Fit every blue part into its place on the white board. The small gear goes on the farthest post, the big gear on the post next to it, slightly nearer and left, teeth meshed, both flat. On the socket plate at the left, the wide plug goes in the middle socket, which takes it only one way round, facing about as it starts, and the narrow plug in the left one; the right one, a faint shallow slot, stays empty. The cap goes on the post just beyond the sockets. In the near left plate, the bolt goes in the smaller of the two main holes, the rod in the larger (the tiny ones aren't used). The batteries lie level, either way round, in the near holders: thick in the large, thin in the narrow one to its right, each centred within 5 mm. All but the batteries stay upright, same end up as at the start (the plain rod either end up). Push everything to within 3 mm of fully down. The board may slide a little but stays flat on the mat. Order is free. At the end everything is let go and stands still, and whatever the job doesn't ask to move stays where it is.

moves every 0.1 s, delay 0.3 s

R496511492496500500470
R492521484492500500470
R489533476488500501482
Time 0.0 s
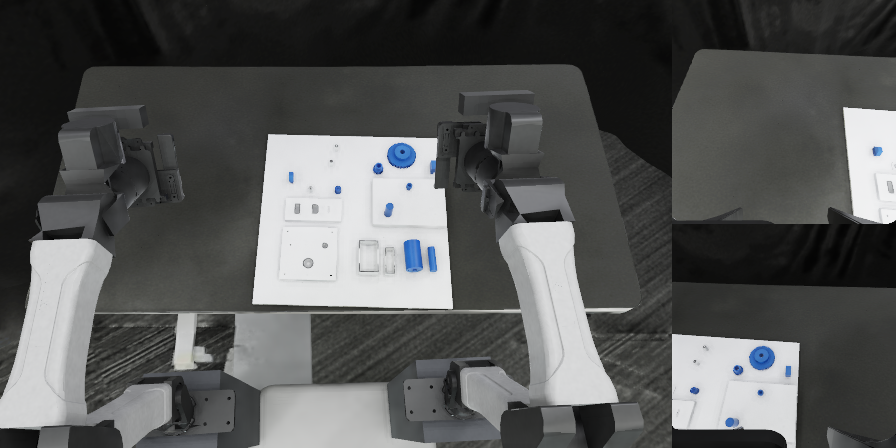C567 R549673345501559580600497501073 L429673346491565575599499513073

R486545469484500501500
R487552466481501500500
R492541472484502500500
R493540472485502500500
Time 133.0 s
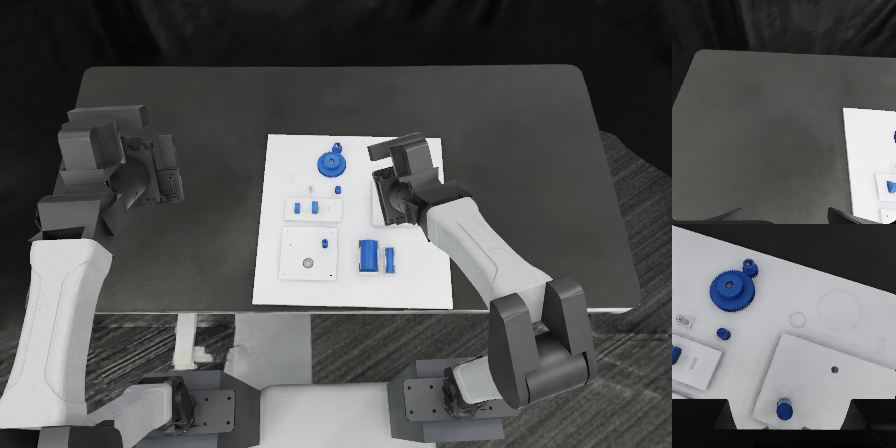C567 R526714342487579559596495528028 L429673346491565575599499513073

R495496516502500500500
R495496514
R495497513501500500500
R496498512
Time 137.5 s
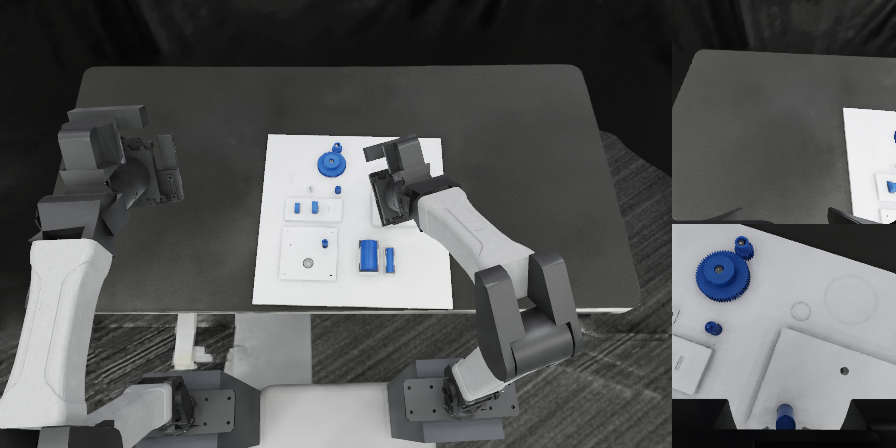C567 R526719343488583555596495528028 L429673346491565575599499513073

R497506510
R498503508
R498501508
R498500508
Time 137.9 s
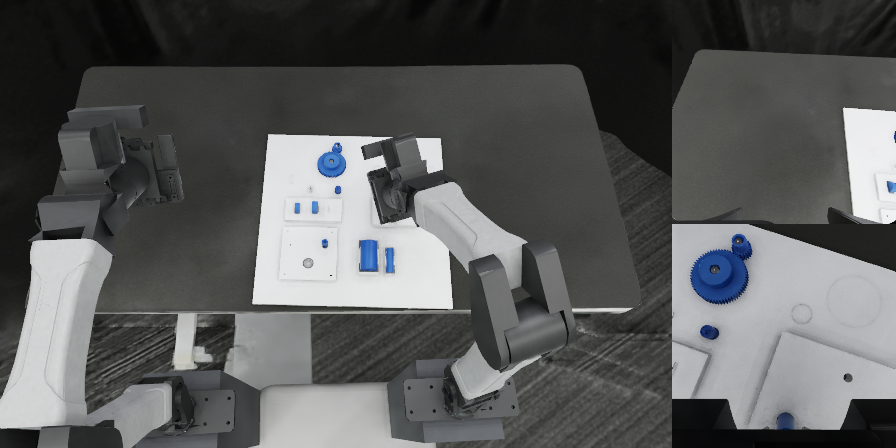C567 R525721344489584553596495528028 L429673346491565575599499513073

R498500508
R498501508
R498501506
R499501503
hold
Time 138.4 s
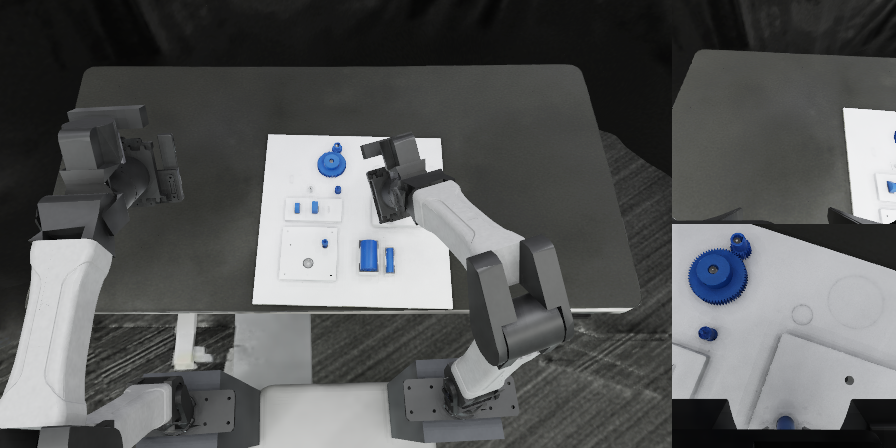C567 R525721345489584553596495528028 L429673346491565575599499513073

hold
hold
hold
hold
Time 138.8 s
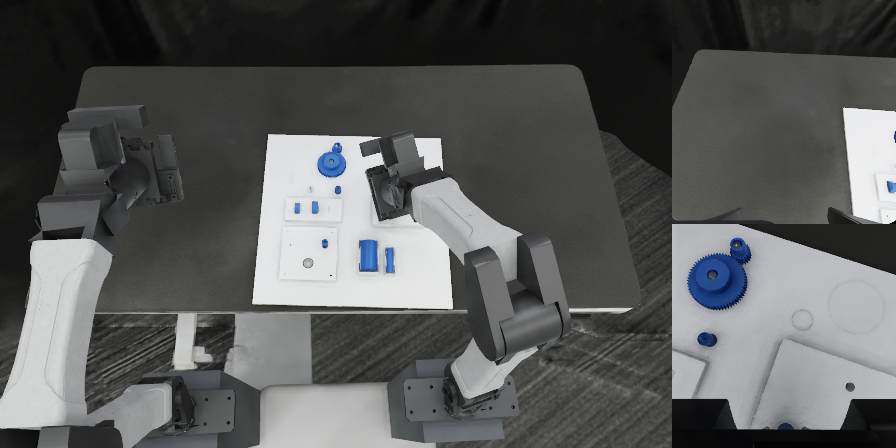C567 R525721346489584553596495528028 L429673346491565575599499513073

R500500500499500500472
R501500500499500500472
R500500499499500500485
R500500499500499500487
R500500499500499500487
R501500499500500500487
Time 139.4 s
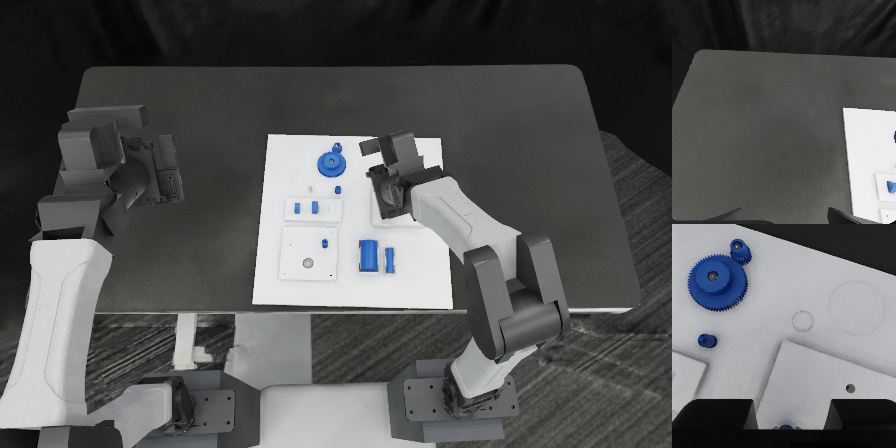C567 R525721347489584553596495528013 L429673346491565575599499513073

R500483498
R499467498
R489462491500496500490
R480463483501492500490
R471470474501488500490
R467477467498486499490
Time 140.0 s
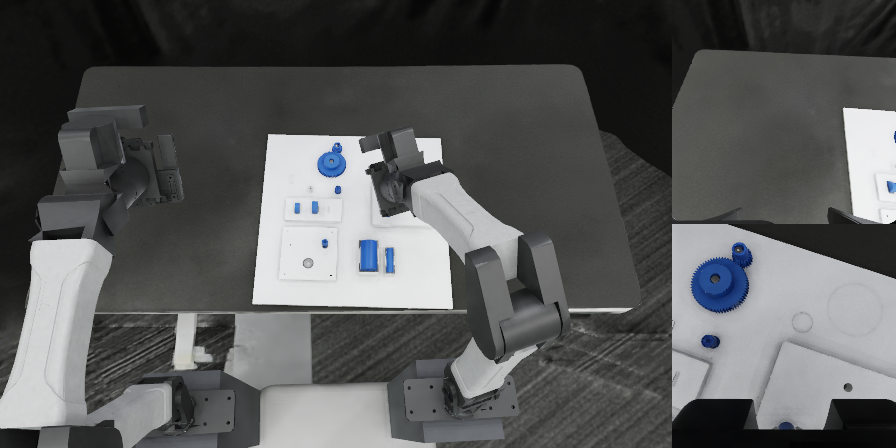C567 R524718347489585552596495528013 L429673346491565575599499513073

R467482466497486498490
R479485475498491499490
R479485476499491499490
R477485475499490499490
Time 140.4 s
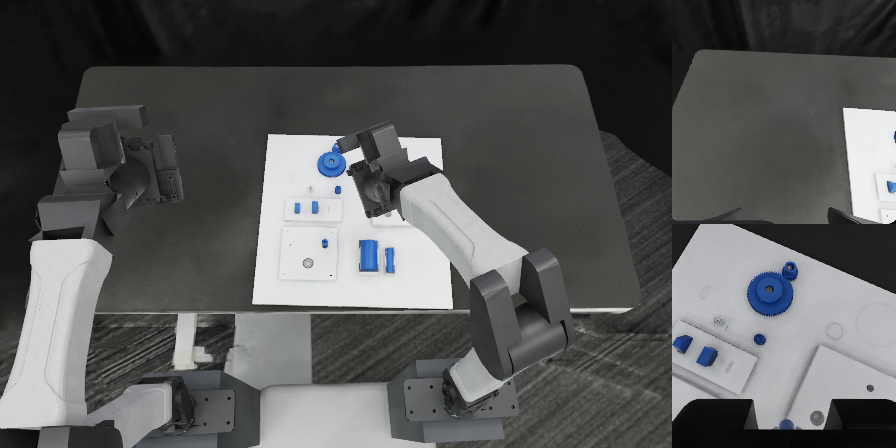C567 R515710341483584551592495539013 L429673346491565575599499513073

R470484472499488499490
R476485477500490500490
R477491477500491500490
R476495475499490500490
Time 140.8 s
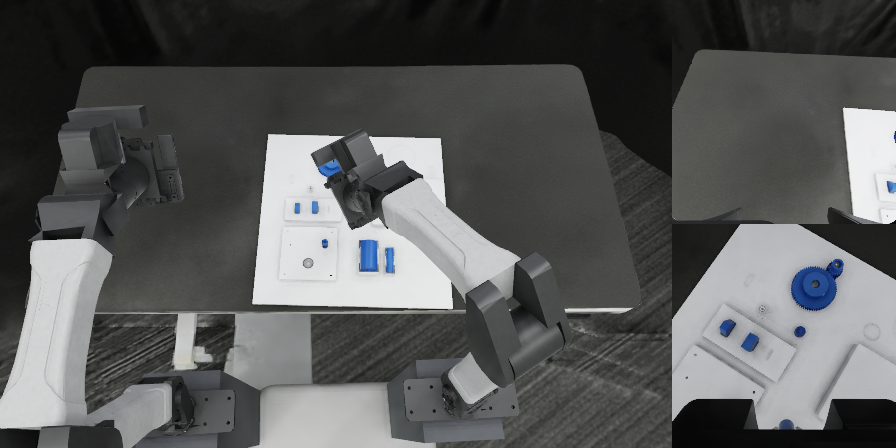C567 R507708334478586547587494550013 L429673346491565575599499513073

R471497472499489499490
R476497477499491500490
R481505481499492500490
R486514485498494499490
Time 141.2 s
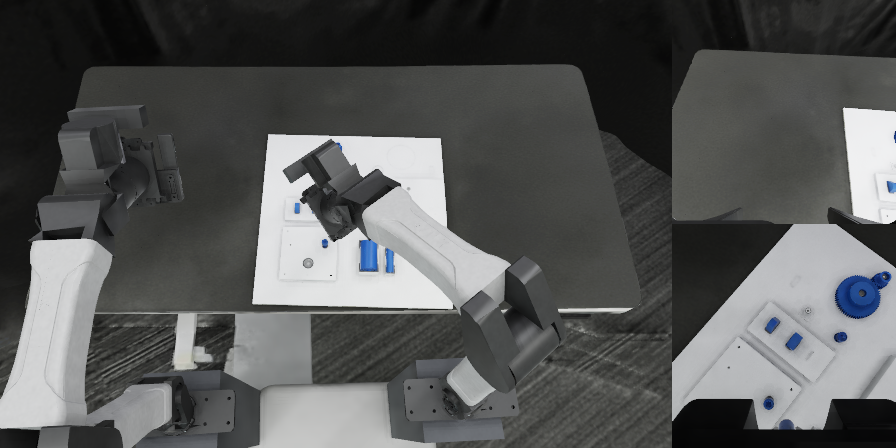C567 R498706327473586544580494560013 L429673346491565575599499513073

R487519486498493499490
R486521486498493499490
R490519488498494499490
R494518491498496499490
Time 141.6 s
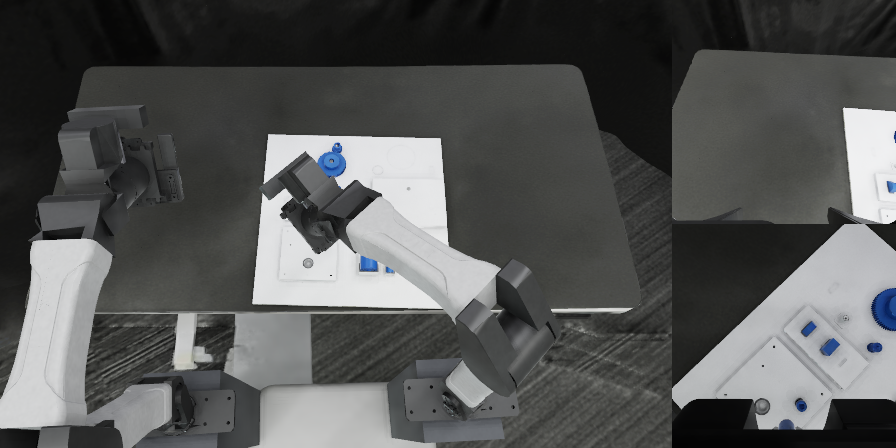C567 R492706322469585542574494567013 L429673346491565575599499513073

R497517493
R498517494
R499518493
R498517494
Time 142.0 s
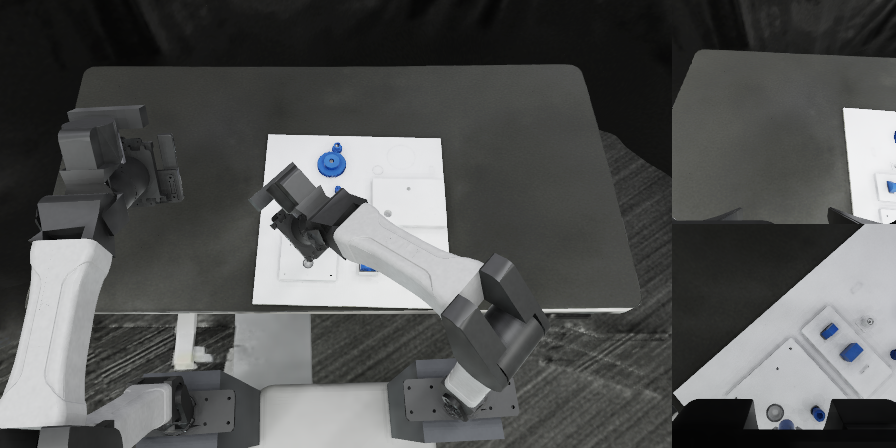C567 R489710320468586540571494570013 L429673346491565575599499513073

R499517493
R499515494
R499512494
R499509494
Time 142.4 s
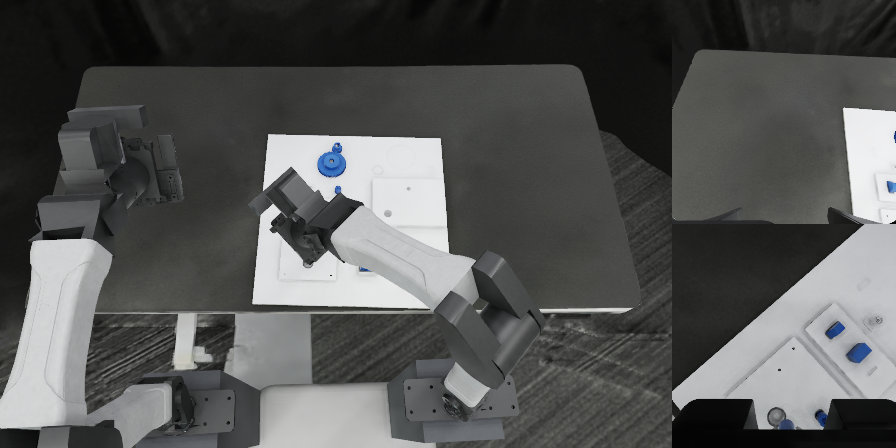C567 R488713320468586539571494571013 L429673346491565575599499513073

R500508494
R500508493
R501508493
R501506494
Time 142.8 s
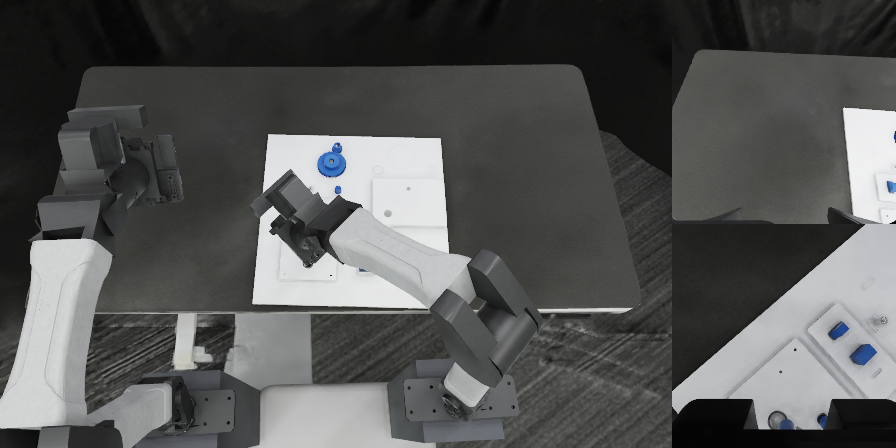C567 R488715320468586539570494571013 L429673346491565575599499513073

R501504497
R500501499
hold
hold
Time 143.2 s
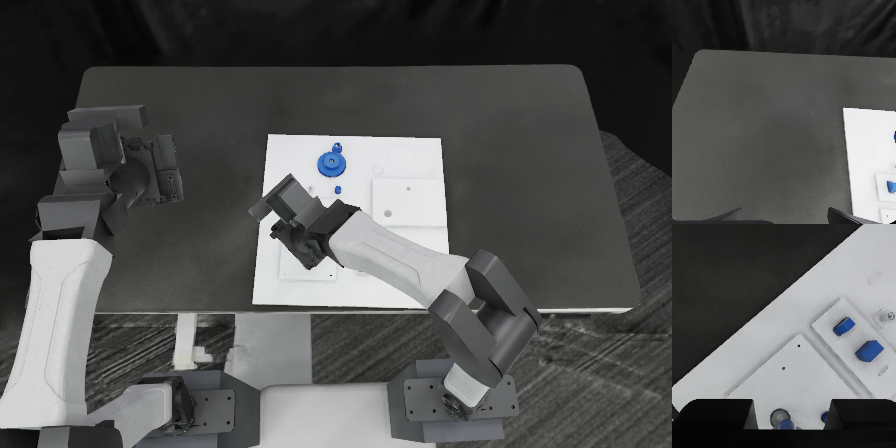C567 R488716319468587538570494571013 L429673346491565575599499513073

R498502498
R496504497500499499490
R496504497
R497504498499499498490
R499504501
R500503502
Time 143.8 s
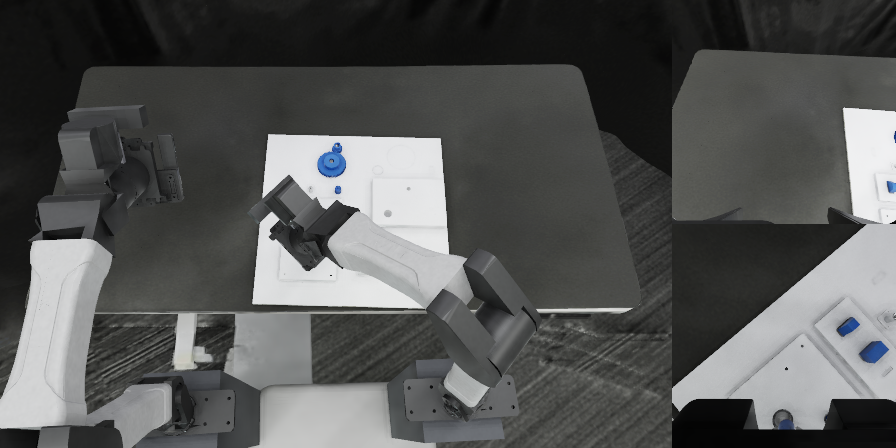C567 R488717318468587538569494572013 L429673346491565575599499513073

R499502503500500499490
R499502503
R499503503
R499504503
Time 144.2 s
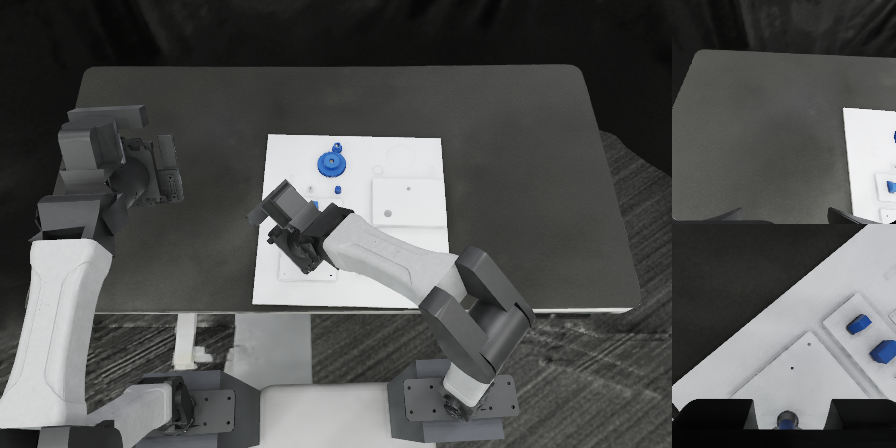C567 R487719317469588536568494573013 L429673346491565575599499513073

R499503503
R499503503
R500504502
R500503502
R500503502
R500503502
R501503501
R501503500
hold
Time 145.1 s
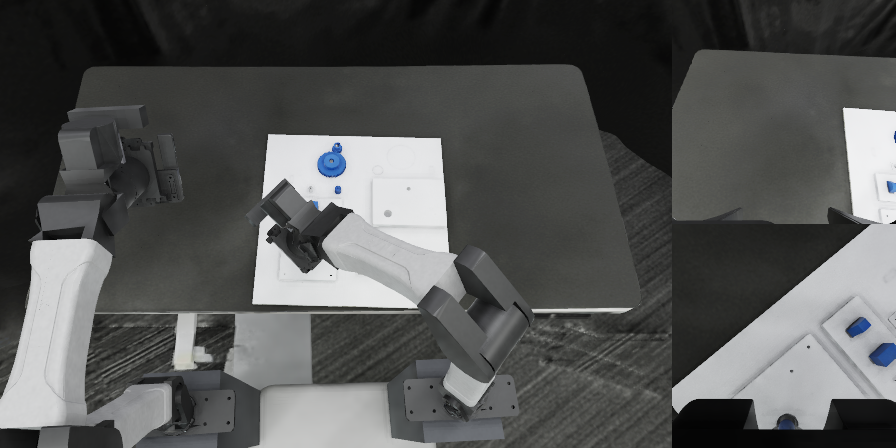C567 R487719318469587537568494573013 L429673346491565575599499513073

R502496499
R502496499
R502496499
R501496498
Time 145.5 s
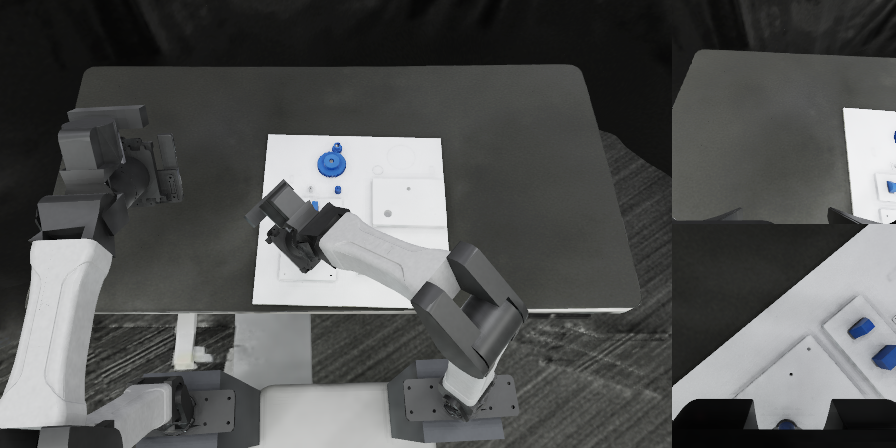C567 R487721318470588537568493573013 L429673346491565575599499513073

R501496498
R501496499
R501496499
R501496499
R501496498
R501496499
R501497499
R501499499
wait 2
R500502499
R500505499
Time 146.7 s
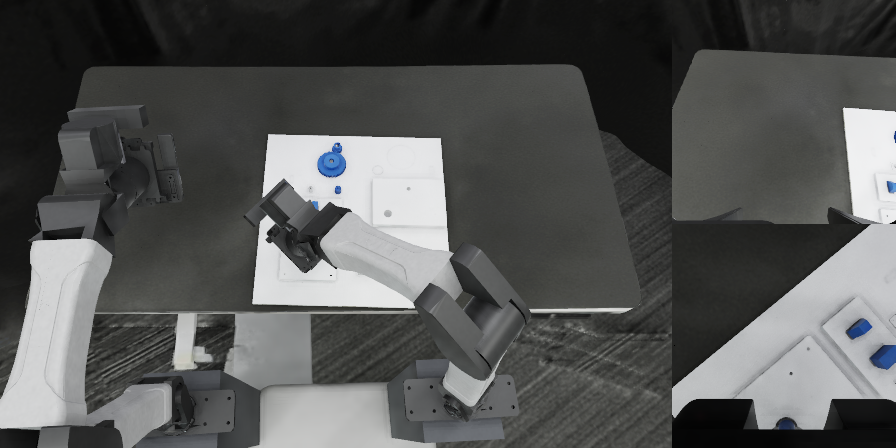C567 R487720318469588537568493573013 L429673346491565575599499513073

R500507500499500498490
R501509500
R501508500
R501509500
R501509500
R501509500
R501509500
R501509500
R501509500
R501508500
R501507500
R500500500500500500490
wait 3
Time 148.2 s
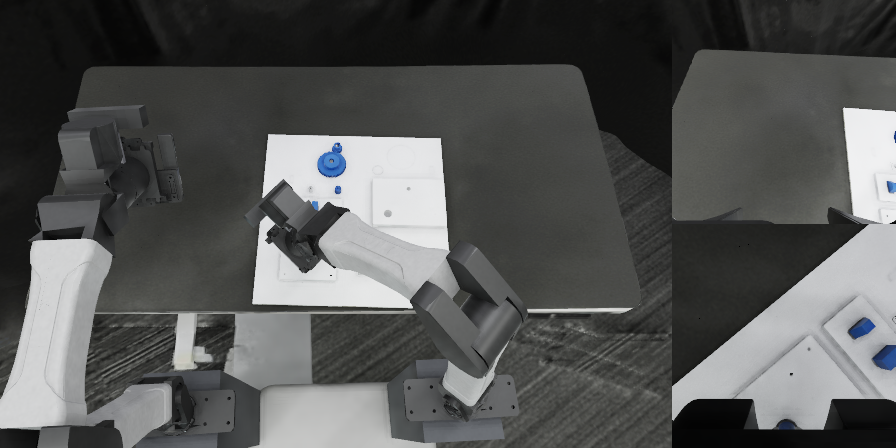C567 R487721318470588536568493573013 L429673346491565575599499513073

R500500500500500500520
R500500500500500500520
R500499500500500500519
R497497503
R495477505502500502500
R495458505502500502500
R494446507503500503500
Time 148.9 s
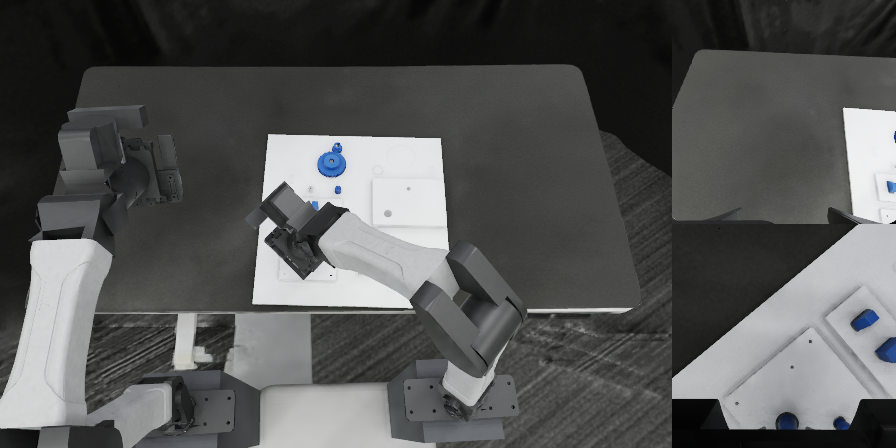C567 R488721317472590534568494573033 L429673346491565575599499513073

R494442507504500504500
R503450512504504504500
R510459520503507503500
R515475531503510503494
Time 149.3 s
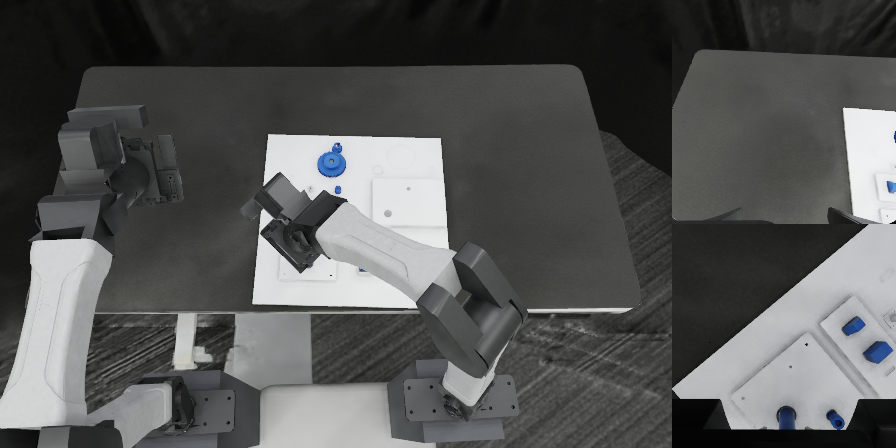C567 R487713318472590534568494573033 L429673346491565575599499513073

R518488540504512503494
R517498544504512503500
R510502535503509503500
R506505537504509503500
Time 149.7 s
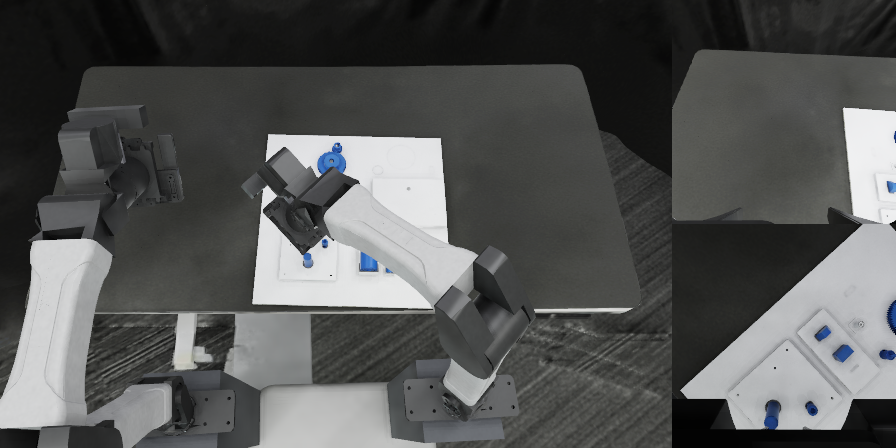C567 R489704323473589537573494568026 L429673346491565575599499513073

R504506541506509505500
R504507548507510506500
R503504544508509506500
R502504544508509506500
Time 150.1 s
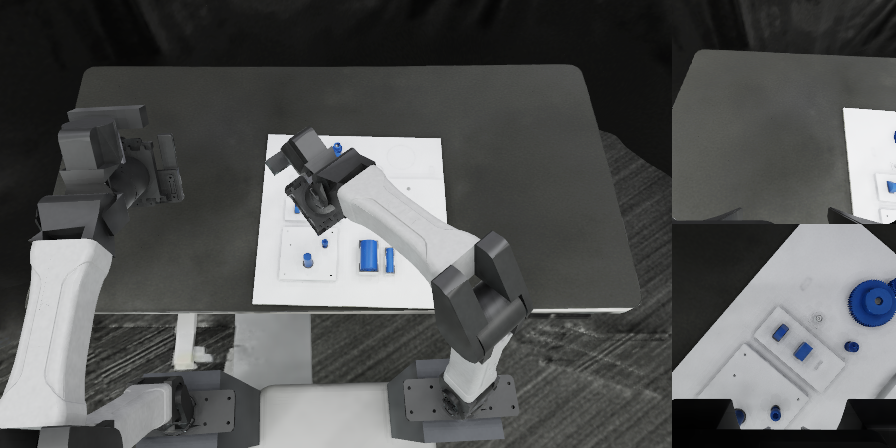C567 R496707332479590537580494560026 L429673346491565575599499513073

R499503542508508506500
R498504542508508506500
R499504539508508505500
R499501534508507505500
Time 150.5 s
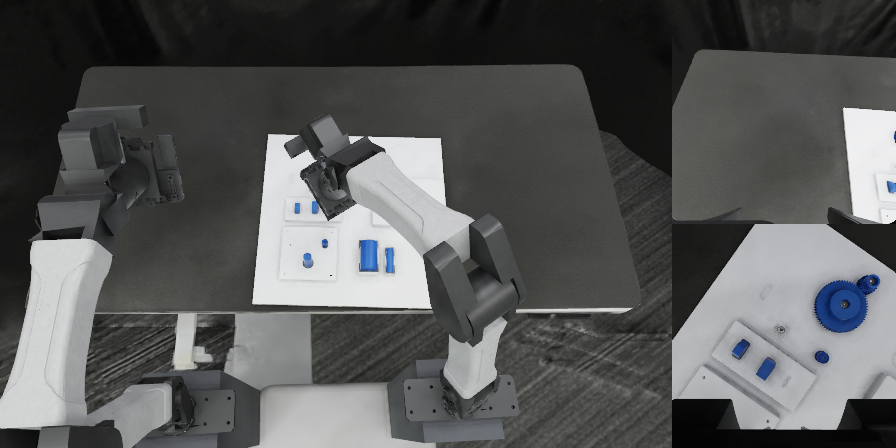C567 R500712341482590539585494552026 L429673346491565575599499513073

R496496528508505505500
R495495526508504504500
R495495526508503504500
R496497525507503504500
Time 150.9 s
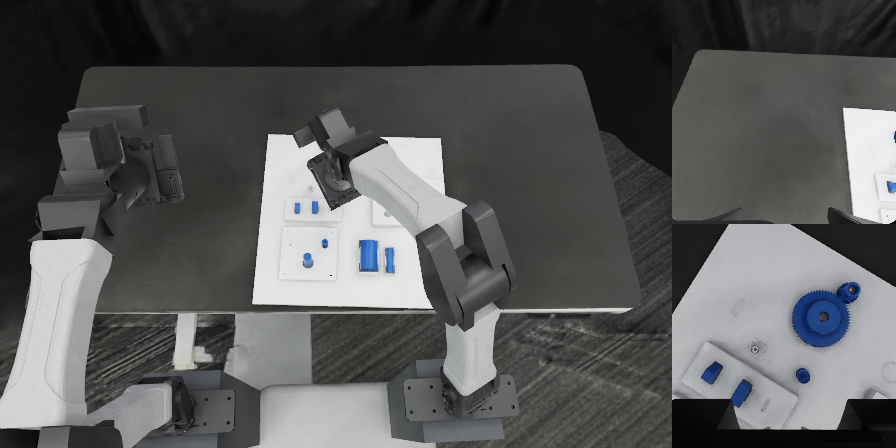C567 R502716348484590541588494547026 L429673346491565575599499513073

R497498525507502504500
R497498524507502503500
R496497524507501503500
R495496523507501504500
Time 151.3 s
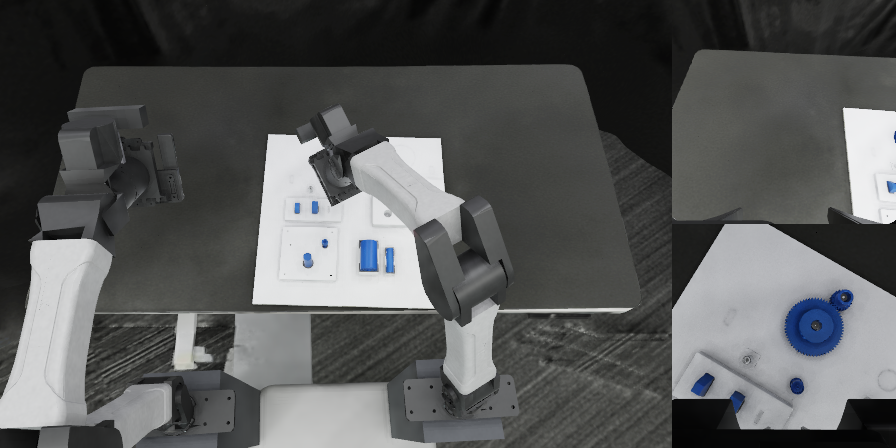C567 R502718351484589542589495545026 L429673346491565575599499513073

R495495521507501504500
R495493519507501503500
R495492518507500503500
R494493517506500503500
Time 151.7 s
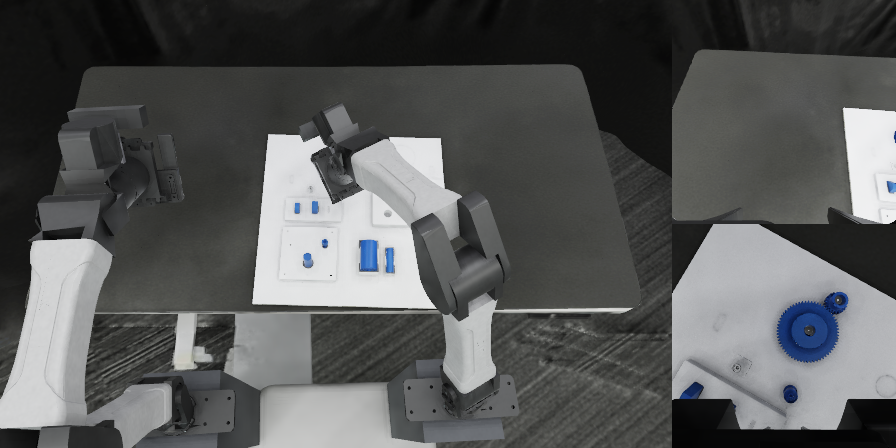C567 R503720353484589542590495544026 L429673346491565575599499513073

R495493516506500503500
R495493516506500503500
R496493514506500502500
R497495510504500502500
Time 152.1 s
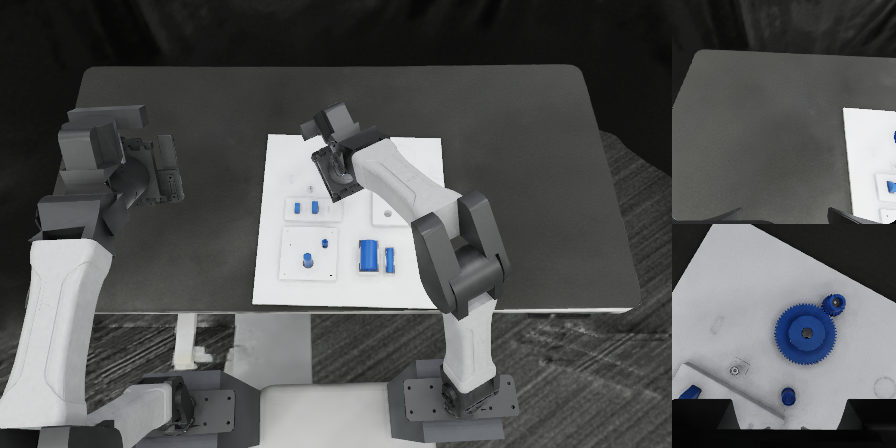C567 R502720354484589543590495544026 L429673346491565575599499513073

R498497506
R500499502
hold
hold
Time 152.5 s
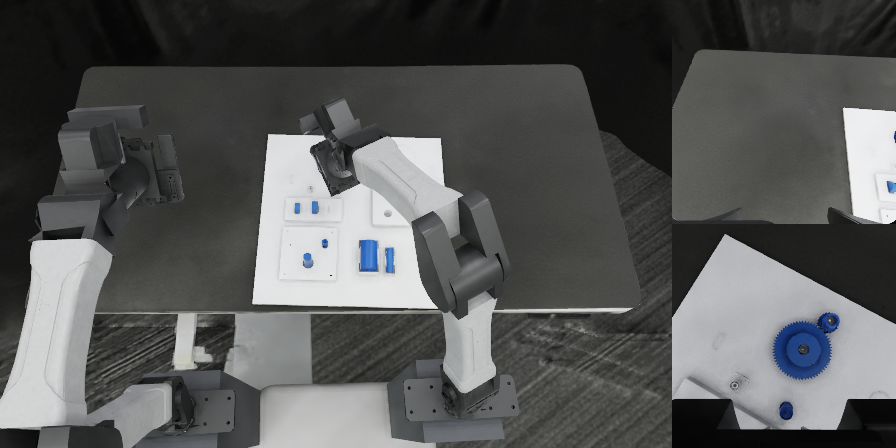C567 R501718357482586547590495544026 L429673346491565575599499513073

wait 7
R500506501
R499510502498500499500
R498513503
R498512504
R499509502499500499500
